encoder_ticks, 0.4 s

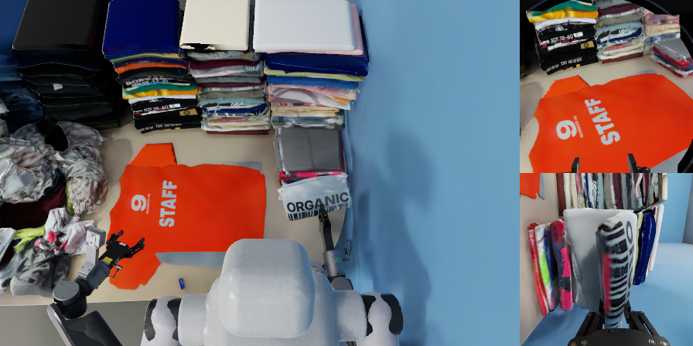R joints -51 11 -4 -122 -87 4 -23, 338 -189 186, 99 10 7, -7 1 100, 24. L joints 44 17 -59 -118 -14 25 -69, 258 435 172, 76 -30 -57, -36 -93 0, 70. Camera -32 32 1252, 43 -2 -90, -2 -100 1
1471,2169,2002,659,1059,2095,1790,24,2551,2238,1374,704,1891,2335,1262,70

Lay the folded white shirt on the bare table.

1371,2162,2034,637,1058,2049,1724,0,2551,2238,1374,704,1891,2335,1262,70
